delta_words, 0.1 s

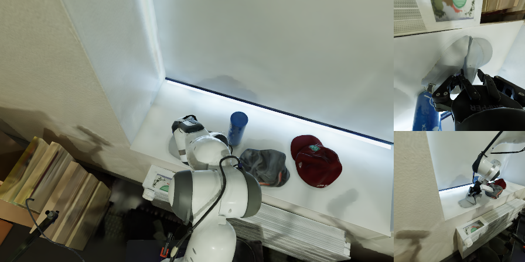R 3 1208 559, -26 88 41, -83 -42 38, 46. Camera 1278, 1 89 46, 100 -1 0

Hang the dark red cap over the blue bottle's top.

R right 4 up 10 near 5 tipaway 0 close 1
